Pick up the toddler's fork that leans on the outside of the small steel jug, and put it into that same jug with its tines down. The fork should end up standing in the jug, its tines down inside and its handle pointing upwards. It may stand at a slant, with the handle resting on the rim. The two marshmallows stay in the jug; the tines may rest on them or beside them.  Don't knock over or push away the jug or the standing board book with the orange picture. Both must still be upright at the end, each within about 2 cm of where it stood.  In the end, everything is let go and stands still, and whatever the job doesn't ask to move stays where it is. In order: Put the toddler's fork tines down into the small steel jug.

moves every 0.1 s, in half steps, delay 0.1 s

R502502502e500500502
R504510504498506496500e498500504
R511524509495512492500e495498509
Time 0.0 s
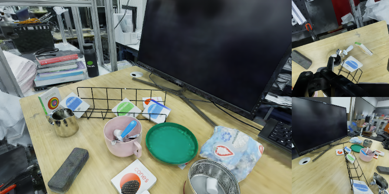C533 R405504345474596508460482590088e367450235

R520540516491520485500e491498515
R530556521488528477500e488498523
R539568527485534471500e485498530
R547578528485540467500e481498536
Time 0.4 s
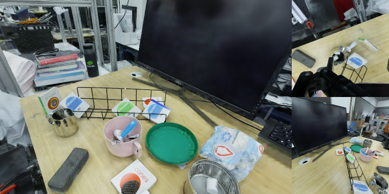C533 R407509347480598506467488594088e367449236

R553584529486544463500e480498540
R557590529488548459500e478498544
R559594529490548457500e478500546
R557596529494548454500e478500548
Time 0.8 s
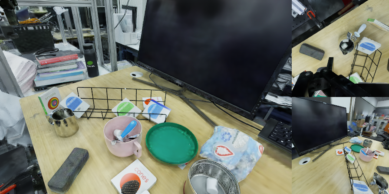C533 R413522352499600501486498599088e365449241

R555598531500546454500e479500550
R549598532504544453500e481502550
R543598530508540453500e481502550
R533598531512536457500e483502550
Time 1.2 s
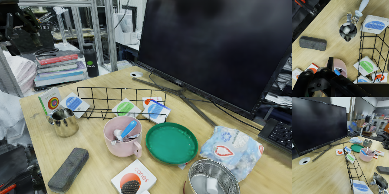C533 R420537357521598499508500600088e362448248

R523596530516532460500e485504550
R513596529521528464500e487504549
R503596528523522470500e488504547
R488596525526518475500e490504545
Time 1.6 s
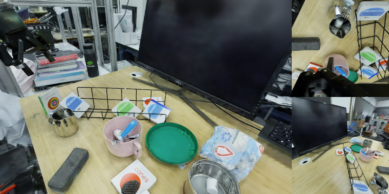C533 R422552361540592501522489597088e361449255

R478594522526514481500e492504543
R467592517527512487500e494504541
R457590512526508494500e496504539
R450586507524506498500e497502536
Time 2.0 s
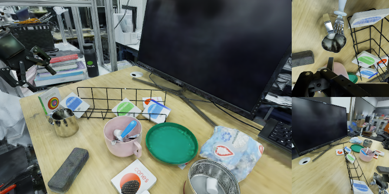C533 R417566364549587510526474593088e359449260

R446580501522504502500e499502532
R445574497521504506500e501500530
R447566495519504510500e502500526
R451556493517504510500e504500524
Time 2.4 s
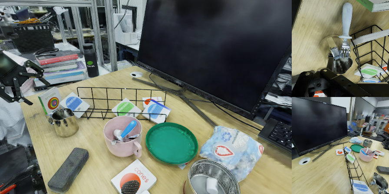C533 R408578364549585519528465589088e358450264

R457546492513502511500e504500522
R465536493511502509500e506498518
R478526496507502507500e505498516
R488516499505502506500e505498514
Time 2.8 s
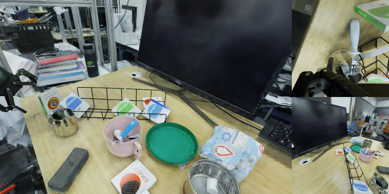C533 R401585362545586524530461587088e358450266

R496510502
R498506504
R500506504
R500506504
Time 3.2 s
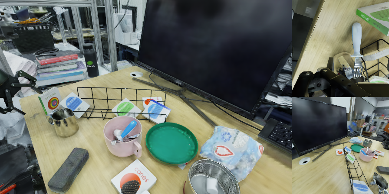C533 R400586362544586524530460587088e359450266

R500504504
R500504502
hold
hold
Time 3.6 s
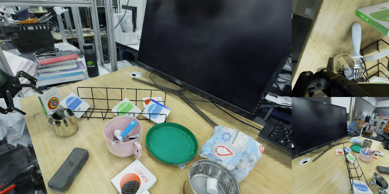C533 R400586362544586525531460586088e359450267

hold
hold
hold
R504508504502498496460
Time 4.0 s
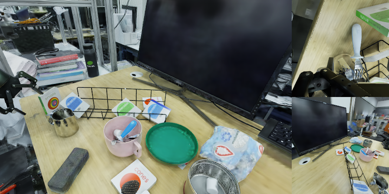C533 R400586362543587525531460586088e359450268

R509516507503496494460
R519528510507494487460
R528532515510492481464
R540540520512490475475
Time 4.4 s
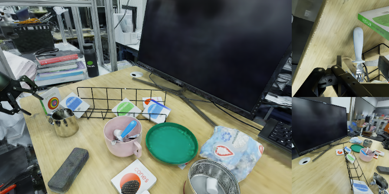C533 R400589362543586526530459586064e358451270

R546544524513488471485
R544532520512490473494e386604523
R546528522510492475500e404598523
R541522526508494479500
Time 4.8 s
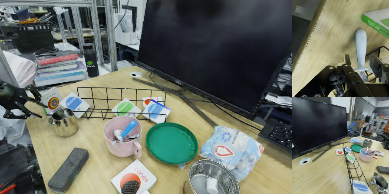C533 R403596364547582532523454586039e346460276

R537520527506494483500
R533516531505496487500
R525508530505498489500
R519504528505498491500
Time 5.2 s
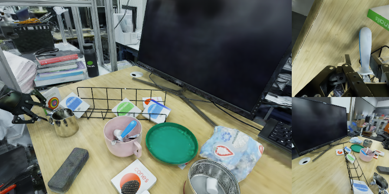C533 R407601365552578535517451585038e338470280

R515504527505500493500
R515506527506500495500
R515506527506500495500
R515506527504500496500
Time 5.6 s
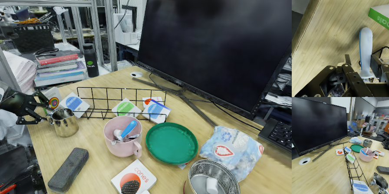C533 R409603366552578535517450585038e337473283

R514504525504500496500
R510500523504500496500
R508498521504500496500
R506496520503500494461
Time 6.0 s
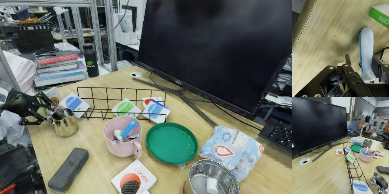C533 R410605367552578535517450585038e337474286

R506494520503500494461
R506494518503500494465
R506494518504500496475
R505494516504500496482
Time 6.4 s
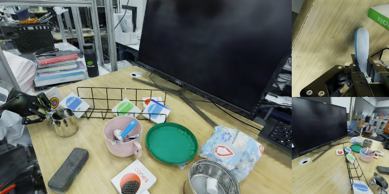C533 R410605367552578535517450585018e336475286

R505496510502500496482
R503496506502500496482
hold
hold
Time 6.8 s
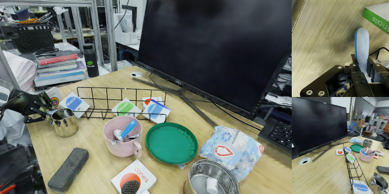C533 R411604369554576536516448584018e335476286

hold
R498498496
R500498496
R500498496
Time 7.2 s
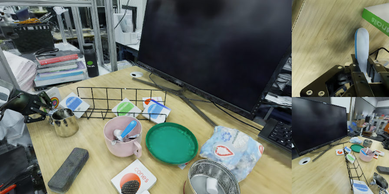C533 R411604370554576537516448584018e334477286

R502498496
R502498496
hold
hold
